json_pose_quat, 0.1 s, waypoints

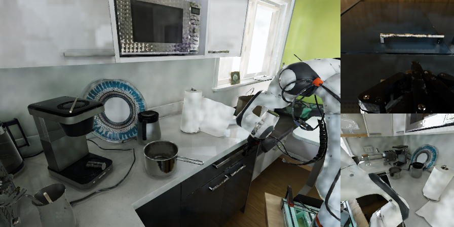R 274 -503 -94, 29 -15 -94, 46 89 0, 0. Camera 327 536 547, 40 -85 -36, -91 -42 0
{"arm": {"position": [0.274, -0.503, -0.094], "rotation": [0.161, 0.235, 0.958, -0.040], "gripper": 0.000}}

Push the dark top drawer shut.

{"arm": {"position": [0.243, -0.486, -0.055], "rotation": [0.165, 0.234, 0.957, -0.039], "gripper": 0.042}}
